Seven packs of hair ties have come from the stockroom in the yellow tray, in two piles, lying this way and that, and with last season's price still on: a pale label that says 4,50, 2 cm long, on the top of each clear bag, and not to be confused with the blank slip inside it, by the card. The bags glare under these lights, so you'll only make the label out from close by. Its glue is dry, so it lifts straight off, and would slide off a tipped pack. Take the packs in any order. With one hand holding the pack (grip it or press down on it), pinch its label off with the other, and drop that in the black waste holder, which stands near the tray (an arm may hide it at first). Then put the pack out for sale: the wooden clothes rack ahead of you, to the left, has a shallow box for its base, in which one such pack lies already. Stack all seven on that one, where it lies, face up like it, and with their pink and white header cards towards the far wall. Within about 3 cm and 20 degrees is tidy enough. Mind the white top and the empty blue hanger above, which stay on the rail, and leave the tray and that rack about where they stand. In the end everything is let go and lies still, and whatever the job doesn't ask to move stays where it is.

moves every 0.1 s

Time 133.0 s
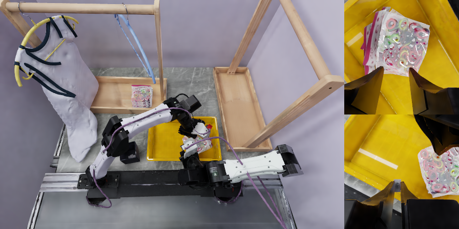C561 R514705307462546580589497545010 L530707330553580472444507417044

L497517500498499504540
L497514500498499503539
L496513500498499503524
L496515500498499503500
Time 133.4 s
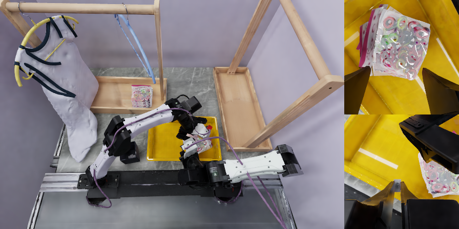C561 R514705307462547580589497545010 L530710330551581471444505417084

L496517500498499504500
L496518500498499504500
L496518500498499504500
L496514500498499503500
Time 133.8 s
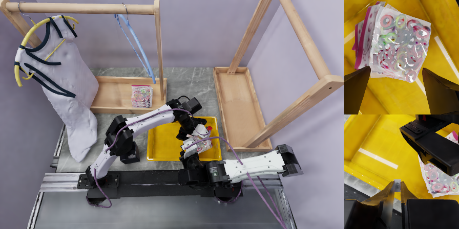C561 R514705307461547580589497545010 L530713330549582470444503417084

L496510500499499502500
L496508500
L496507500
L496508500
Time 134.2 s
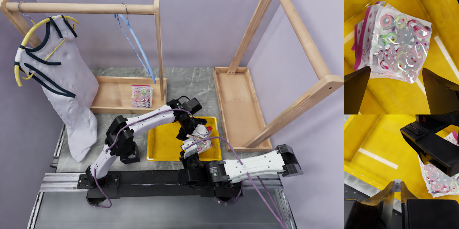C561 R514705307461547580589497545010 L530713330549581470444503417084

L496508500
L496508499
L496506499
L497503500
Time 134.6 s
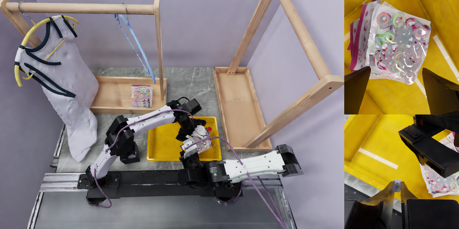C561 R514705307461547580589497545010 L530715330548582469444502417084

hold
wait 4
L499504501500499501500
L498507502499499502500
L498510502499499503500
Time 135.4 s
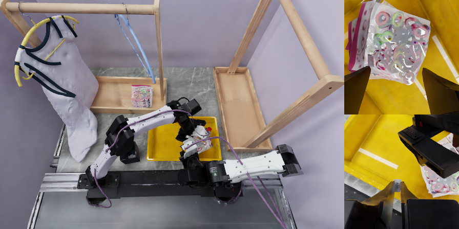C561 R514705307461547580589497545010 L529716330548582469444501417084

L498509502
L498511501499499503500
L498512501499500503500
L498513501499500503500
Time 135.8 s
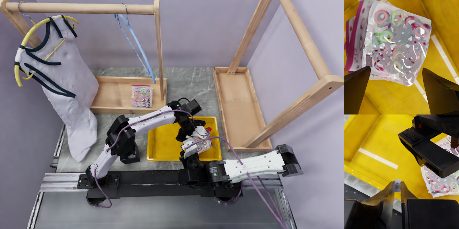C561 R514705307461547580589497545010 L529718330547582468445500417084

L498514501499500503500
L498512501
L499508501
L499506501
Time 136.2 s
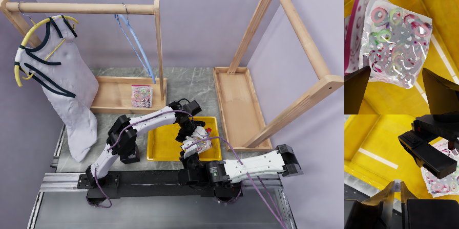C561 R514705307461547580589497545010 L529719330546583468445498417084

L499506502
L499506501
L499505501
L499505501
L499504501
L499502501
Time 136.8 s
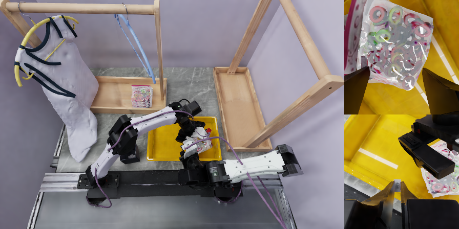C561 R514705307461547580589497545010 L529721330545583467445497417084

hold
hold
hold
hold
L500499501500500500476
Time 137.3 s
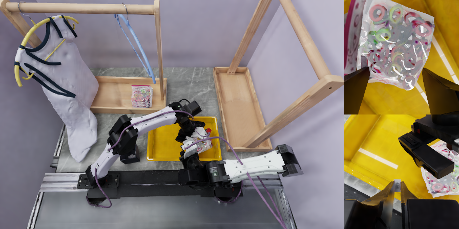C561 R514705307461547580589497545010 L528721330545583468445497416081

L500499500500500500476
L500499500500500500482
L500499500500500500488
L500499500500500500488
L500499500500500500489
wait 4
R488494501501500501490 L501487501501500498490
R477487501 L502475501503500495490
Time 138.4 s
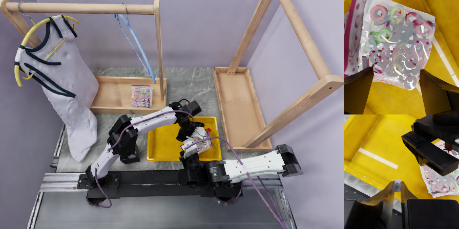C561 R513705307461547580589497545010 L528721330545583468445497416072

R455475502503499502490 L489456504505492493490
R437464503504498505490 L476438508506484490490
R424459504505497507490 L455432514509475487490
R419458504505496508490 L446430522512469483490
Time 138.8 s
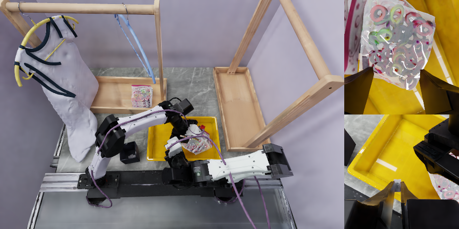C561 R496699307461545580588493547010 L517712331550583477457500410072

R415460504505496508490 L439444529514466483490
R413465504505496508490 L439461532514465485490
R413476505505497507490 L439475536512466488490
R414484505504497506490 L438482538511467490490
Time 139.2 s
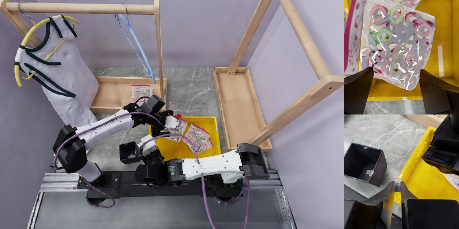C561 R470692309457540581587494549010 L493703338561580504490512401072

R424489505503497506490 L438482543509471492490
R432491504502498506490 L438481546508474493490
R453491503502498505490 L441482552504480495490
R467489503501499505490 L443486554501484498490
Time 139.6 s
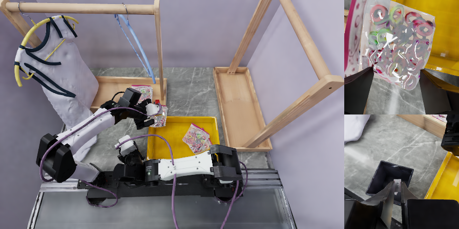C561 R451693310455537581586494551010 L471701354558578525521515403072

R482489503500499504490 L451488558497491499490
R489489502500499504490 L462486563494497500490
R492490502500499504490 L473487569492502500490
R493492501500499504490 L477490568490504500490
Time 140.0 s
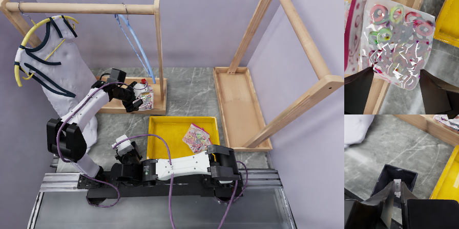C561 R449692310454536581586494551010 L456699378552581527532510406072

R494493501499500503490 L485499558490505499490
R494493501499500503490 L489506547489505499490
R495494501 L497514522490505498490
R497496501 L503516506492505498490
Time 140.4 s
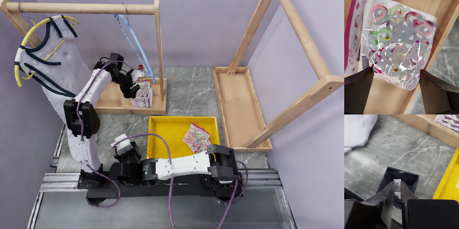C561 R448690310453535581586496551010 L450703395551584519532502405071

R498499501 L506512493494505497490
L508504495497504497490
L508500498499503496490
L508499499499503496490
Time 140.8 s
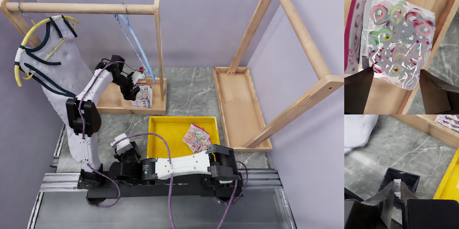C561 R448690311453536581586496551010 L450706394550585514531498405071

L508497499500503496490
L508497499500503497490
L507497499500502497490
L507497499500502497490
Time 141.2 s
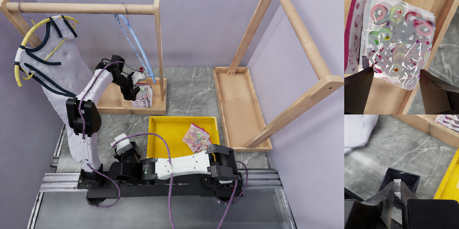C561 R448690311453536581586496551010 L451707394551585514530497405071

L507497500500502497490
L506497500500502498490
L504497501
L503496501
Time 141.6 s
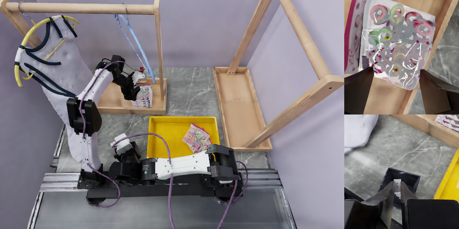C561 R448690311453536581586496551010 L451706394553584512529496404071

L502497500
L501498500
hold
hold
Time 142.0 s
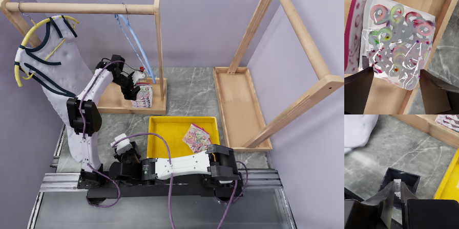C561 R448690311453536581586496551010 L452706394553584512529496404071

R500500500500500500516 L500499501501500500514
R500500500500500500516 L500499500501500500514
R500500500500500500514 L500499500501500500512
hold
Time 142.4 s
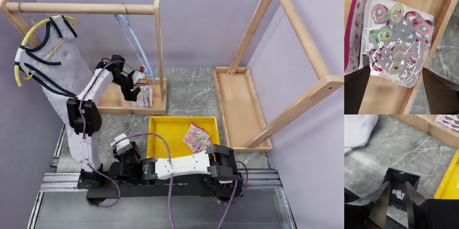C561 R448690311453536581586496551025 L452706394553584512529496404084

hold
hold
hold
L500495500
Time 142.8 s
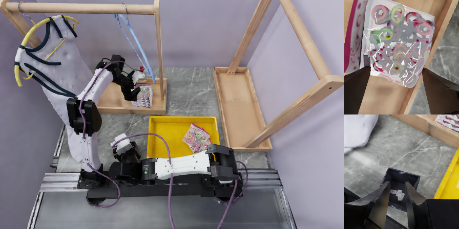C561 R448690311453536581586496551025 L452706394553584513529497404084

L499490499502500500500
R509495507500497500500 L501472496503498498500
R518490513500495499500 L502453494504497497500
R537485525499489497500 L513442475500493494500
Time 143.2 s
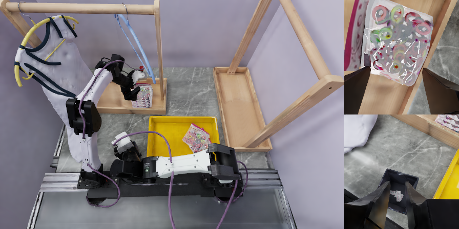C561 R450691313452537580585496553025 L452703394554583514529497404084

R554477533499485496500 L524435458497489492500
R564476534500479496500 L537447440492486489500
R566481531500474496500 L544465429488485487500
R564499522501469494500 L548486433486483485500
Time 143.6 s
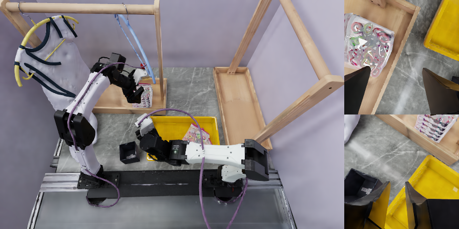C561 R472684327444540573578496562025 L462688376559579515537490408084

R562514516502465491500 L549497444486481484500
R560522510503462491500 L554501456489479482500
R558523506504460492500 L558499463492478480500
R557523502505458494500 L562497469495478478500
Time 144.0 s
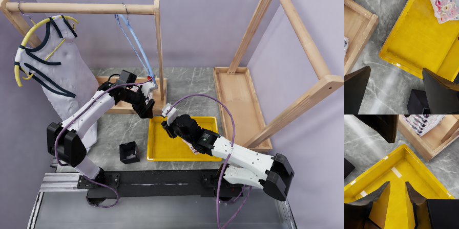C561 R496688338433544560563491577025 L477691356567573513546472416084

R556525498505456494500 L564494474498477478500
R555531494505454495500 L566494482501477478500
R554536490505453496500 L567495486503476477500
R551544486504453498500 L568496489506476477500
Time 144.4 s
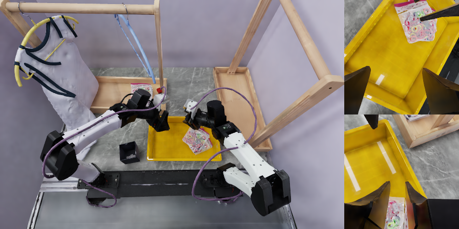C561 R520695347423547543541484590025 L497695341576562518551460424084

R547549483503454501500 L568495491508475477500
R527543480502460505500 L570493493510475477500
R512535480503466508500 L572492496512475476500
R499523478502475510500 L571501498512476478500
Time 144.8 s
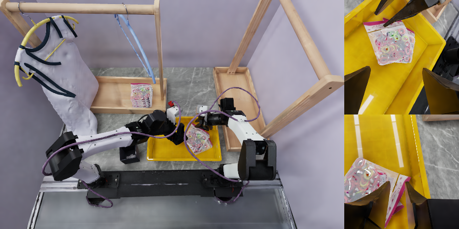C561 R533712347416551517513488598025 L518697329583547530552457426084

R491512477500483509500 L568512498511476481500
R489498482501489509500 L554518502510478483500
R489495485499493508500 L543518507509480484500
R490495487497495508500 L525510515507482487500
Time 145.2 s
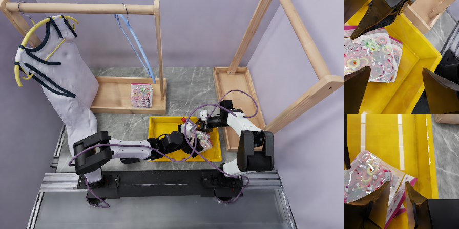C561 R533716345414549510504485599025 L535709321583539541555457428084

R491495488496496508500 L513505521506485490500
R491494488496497507500 L505498520504488492500
R491493488497497507500 L503496517503490494500
R491492488497498507500 L501498514502491495500
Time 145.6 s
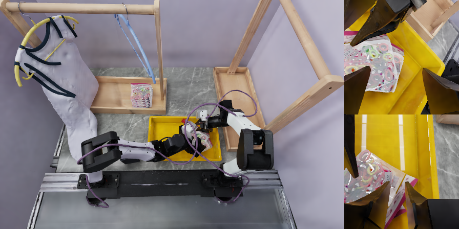C561 R533716345413549509503486599025 L537710323582533546557457430084

R491492488497498507500 L500500512501492497500
R492493489497498506500 L500501511501493497500
R494495490497499505500 L500501511501493497500
R496497493498499503500 L500501511501493497500
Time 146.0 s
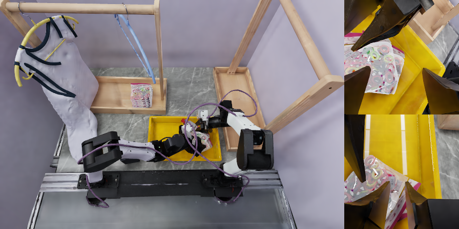C561 R531714343411545507502488599025 L537710324581532548558457431084

R498498495 L500501509501494498500
R499500496 L499500507501496499500
R500501497 L500498504
R500502498 L500498502
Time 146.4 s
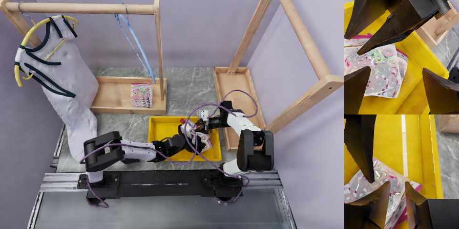C561 R531714342410543507502489599025 L537710326580531552561456433084

R500502499
R500502500
hold
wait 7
R498506502499499500500 L497503505500501498460
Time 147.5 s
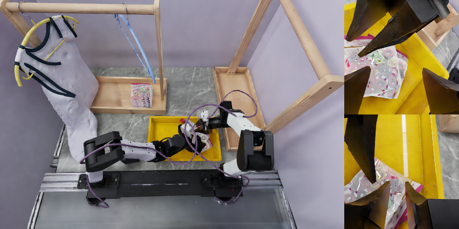C561 R531714342410543507502489599025 L537710327580530552561456433079

R494511504498499500500 L494505511501501497460
R495516502495499500500 L494508511500500497460
R497519500492500500500 L494512508500500499460
R500514500493501500500 L496514501500501501464
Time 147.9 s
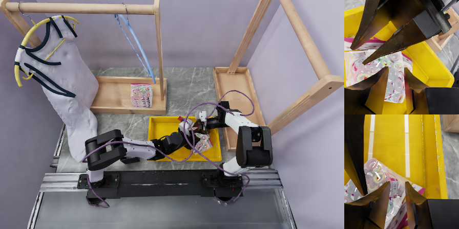C561 R529717342410543504500491600025 L536712330580529553560455434015

R501509500495501499500 L497514497500501502480
R501504500497501499500 L497512498
R501503500497501500500 L496512498500501503500
R501503500497501500500 L496513498
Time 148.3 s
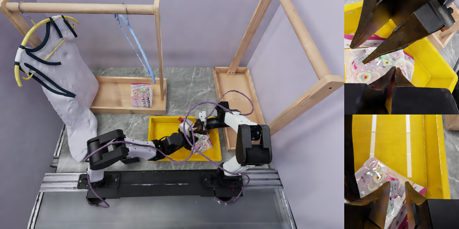C561 R529718342410543503500492600025 L536714330579530553561455434002

R501503500497501499500 L496514498500501503500
R501503500497501499500 L496516498499501503500
R501502500 L495517498499501504500
R501502501 L496514498500501503500
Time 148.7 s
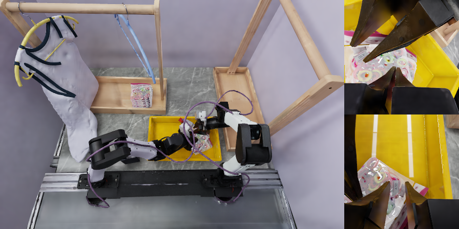C561 R529719342410543503500495600025 L536717330579532552561456434002

L496510498
L496508498
L496506498
L496506498
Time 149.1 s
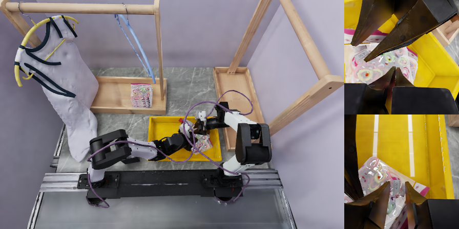C561 R529719342410544503501496600025 L535717330579532552561456434002

L496506498
R500499501 L497505499
R500498501 L499503499
R500498501 L500501500
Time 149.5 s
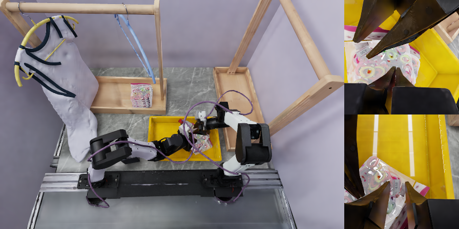C561 R529719342410544503501496600025 L535719329579533552562457434002

R500498501
R500498501
R500498501
R500498501
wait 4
R500502499499500501500 L499503499
R500505499497501501500 L499506499499500501500
R500507498496501501500 L498508499499500502500
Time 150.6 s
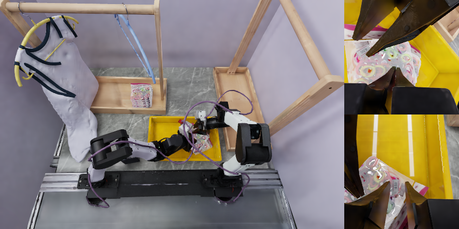C561 R529719342410544503501495600025 L534720329579533552562457434002

R500509497495501501500 L499508499
R500509498495501501500 L499506499
R500507498496500501500 L499505499
R500505499 L499505499
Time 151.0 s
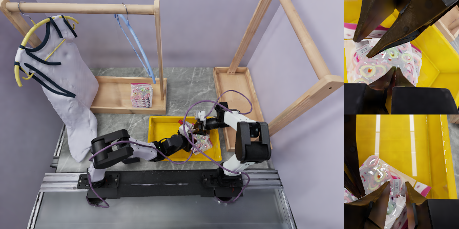C561 R529721342410544502501498600025 L534720329579533552562457434002

R500504499 L499505499
R500504499 L499505499
R500504499 L499504499
R500503499 L499504499
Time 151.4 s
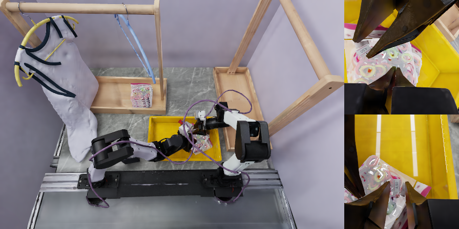C561 R529721342410544501501499600025 L535721329579533552562457434002

R500503499 L499504499
R500502499 L499504499
R500502498 L499503499
R500501498 L499503499
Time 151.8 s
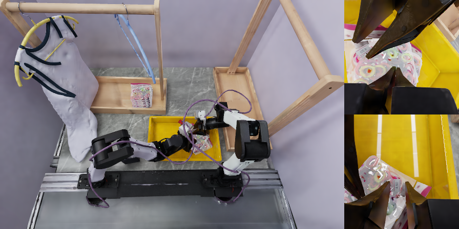C561 R529721342410543501501500600025 L534721329579533552562457434002

R501501499 L499503499
R500501498 L499503499
R500501498 L499503499
R500501498 L499503499
L499503499
R500501498 L499503499
R500501498 L499503499
R500500499500500500480 L499502500
R501498500501500501480 L500500501500500500500
R501498502502500500487
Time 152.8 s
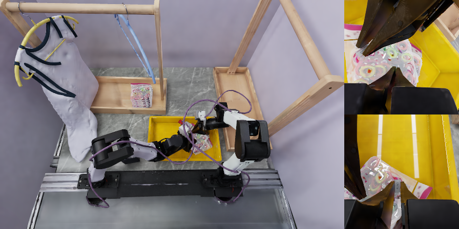C561 R529721341409542500500500600010 L534721329579533552562457434002

R501499502
R501499502
R501499502
R501499502
R501499502
R501499502
R501499502
R501499502
R501499502
R501499502
R501499502
R501499502
R501493503503500500490
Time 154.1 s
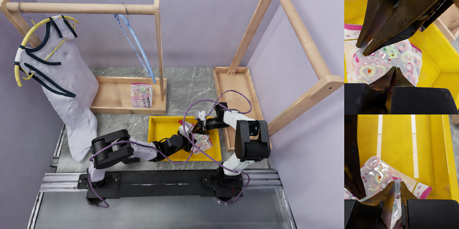C561 R529721341409542500500500600010 L534721329579533552562457434002

R501488504506500499490
R501476506509500500490
R501465508512500500490
R511457524506499500490 L500496500
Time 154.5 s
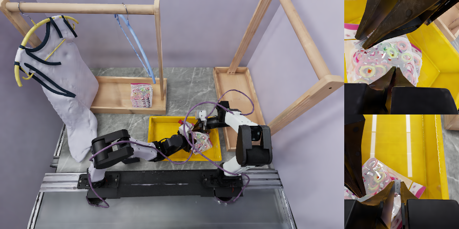C561 R530715343410544504500491600010 L534721329579533552562457434002

R522453541499498500490 L501491500501500498500
R530463554493498501490 L502474501502500494500
R533480549486498502490 L503457502503500491500
R525496527484497503490 L503453503501506494500
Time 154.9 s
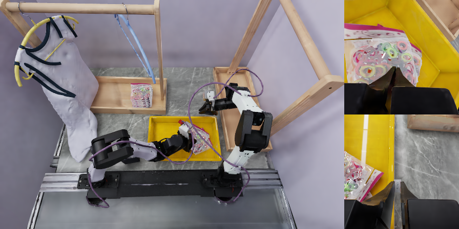C561 R540705365411545506501489599010 L534720329579534551561457434002

R518498516485497503490 L503450503498513498500
R508496502489497503490 L502450506497519501500
R501494496492497502490 L505449508498522503500
R498495491494498502490 L506452505499526505500
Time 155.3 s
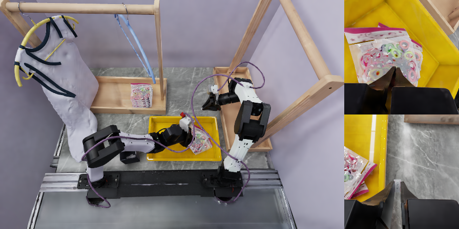C561 R544705369410544501499496600010 L532717332581545537556457429002

R497497493495499502490 L505458500501528507500
R497497495496499502490 L504464498503530509500
R497498497497499502490 L502468498505531510500
R498498498497500502490 L501472498508532511500
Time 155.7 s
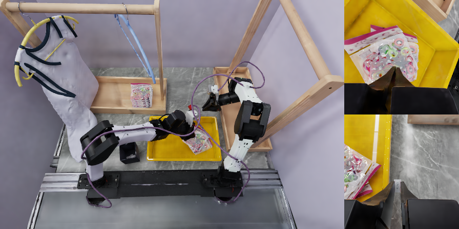C561 R544704367410544499499499600010 L533711333581556515542462418002

R498499499 L500481499509532512500
L497491498511533513500
R498499500 L495495498513533514500
R499499501 L494495499516533512500
